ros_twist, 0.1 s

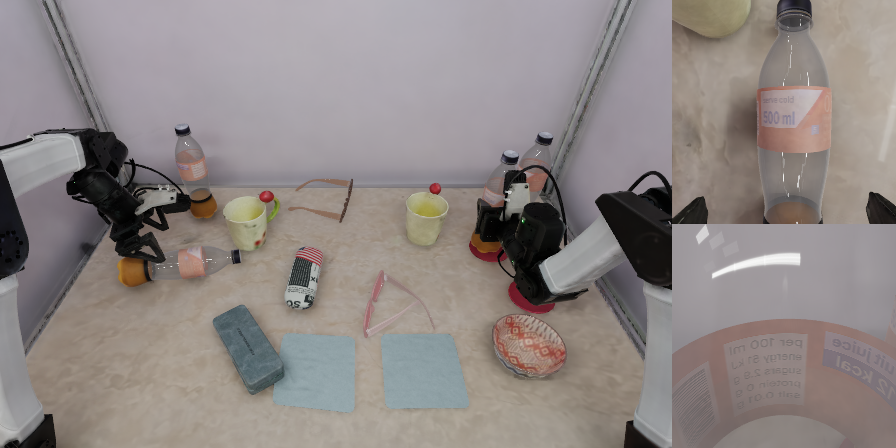R 519 -333 122, 100 1 -6, 2 -100 2, 61. L 426 360 99, 11 -39 -92, -97 -23 -2, 88. Camera -170 3 654, 76 0 -65, 0 -100 0

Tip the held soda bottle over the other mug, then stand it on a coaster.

right_twist: {linear: {x: 0.000, y: 0.000, z: 0.000}, angular: {x: 0.00, y: 0.00, z: 0.00}}
right_gripper: {position: 0.033}
left_twist: {linear: {x: -0.002, y: -0.004, z: 0.001}, angular: {x: -0.01, y: 0.02, z: 0.00}}
left_gripper: {position: 0.088}
